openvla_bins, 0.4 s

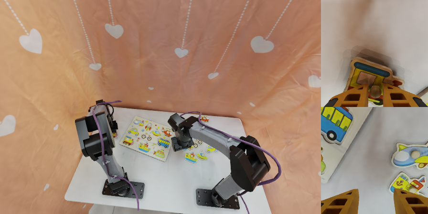R 107 223 775, -5 60 79, 96 -19 20, 33. L -300 160 864, -4 61 79, 95 -22 21, 11. Camera 811, 3 -63 -78

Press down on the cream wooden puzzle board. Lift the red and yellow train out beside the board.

172 133 125 144 120 126 93 128 127 127 128 127 127 73
